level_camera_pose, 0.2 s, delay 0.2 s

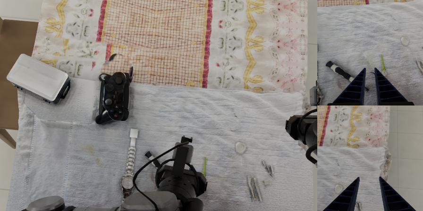R 366 959 252, 0 84 54, 100 0 -1, 43. L 75 1017 137, 23 80 55, 97 -12 -23, 20. Camera 1104, 0 96 29, 100 0 0
R591740313500584554600500499043 L519754284523580555597488477020

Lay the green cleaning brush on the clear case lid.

R591740313500584554600500499045 L523756282525582552595491469020
